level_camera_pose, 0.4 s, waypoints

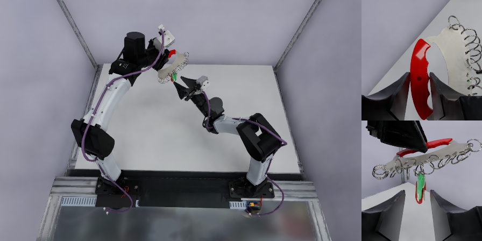R -11 676 568, -63 -42 65, 72 0 70, 39. L -74 608 645, 62 33 71, 64 31 -70, 29. Camera 955, -1 88 48, 100 1 0
R497669392437458565572500570039 L482652411562533571564531430029

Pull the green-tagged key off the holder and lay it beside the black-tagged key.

R494673396436462566572500570039 L482652411562533571564531430000
